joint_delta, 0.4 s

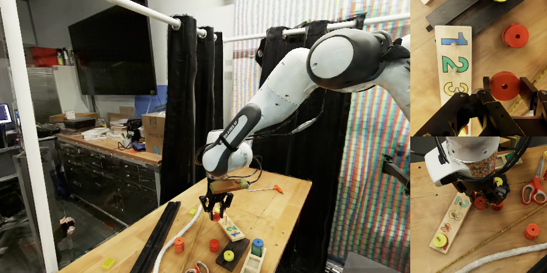R joints -12 34 9 -111 -1 144 19, 611 -21 98, -3 8 -100, 40 92 6, 35. Camera 138 476 597, 70 -67 -24, -69 -72 -3

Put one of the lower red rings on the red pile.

R575458475404453571596465
